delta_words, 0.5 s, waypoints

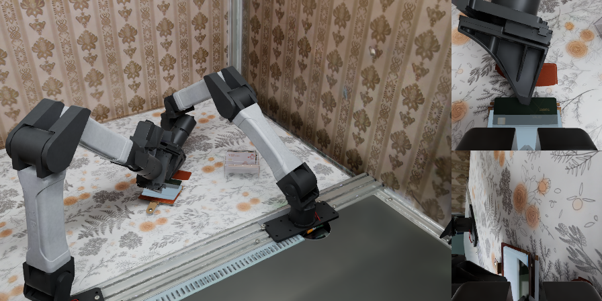R -164 742 989, -46 51 -73, 13 85 51, 3. L -182 737 920, 18 73 66, 97 -1 -25, 0. Camera 762, 0 55 84, 100 0 0

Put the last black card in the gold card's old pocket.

R away 1 tipaway 0 close 3 L left 6 up 13 near 16 tipnear 1 tipleft 1
